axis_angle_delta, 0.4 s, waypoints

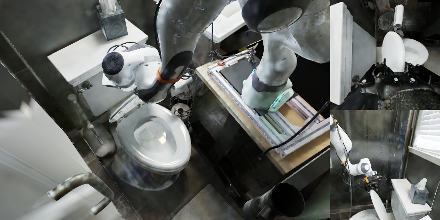R 431 -291 406, -26 -32 -91, -23 94 -26, 59. Camera 601 274 1161, -26 -46 -85, -87 48 0

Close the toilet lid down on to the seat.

position: -2.8 6.1 -2.5; rotation: -0.78 0.56 -0.27 12.2; gripper: 5.8
